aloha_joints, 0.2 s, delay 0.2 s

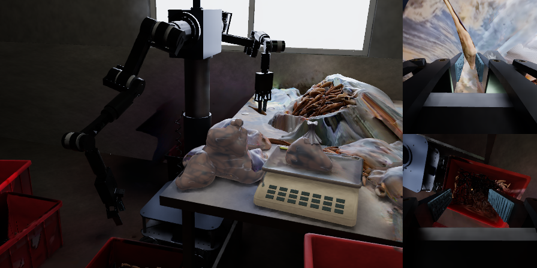R joints 72 -64 -45 25 87 -118, 17 -773 -128, 13 25 -96, 37 -91 -19, 68. L joints 12 65 -90 101 -85 -24, 386 143 91, -1 0 -100, 65 76 0, 22. Torso joints 297. Base. Camera 707 -1780 641, -32 89 -34, 94 34 0
[0.215, 1.135, -1.566, 1.760, -1.484, -0.427, 0.26, 1.263, -1.119, -0.780, 0.429, 1.517, -2.064, 0.81, 0.297, 0.000, 0.000, 0.000]

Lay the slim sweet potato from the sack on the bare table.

[0.275, 1.147, -1.541, 1.813, -1.456, -0.420, 0.24, 1.263, -1.119, -0.780, 0.429, 1.517, -2.064, 0.83, 0.297, 0.000, 0.000, 0.000]
